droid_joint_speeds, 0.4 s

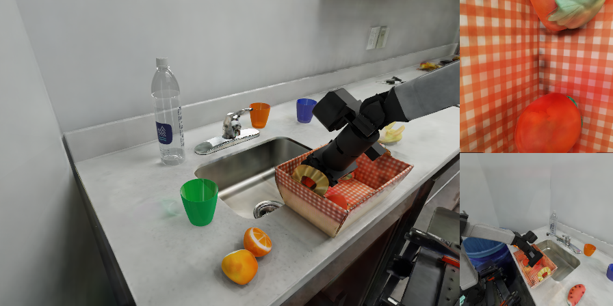R joints 3 94 56 -25 6 91, 381 43 41, 45 -9 -89, -89 -2 -46, 23. Camera 87 469 418, 69 -51 -50, -59 -81 1

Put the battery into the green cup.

[0.00, 0.07, -0.02, 0.10, 0.00, 0.00, 0.69]
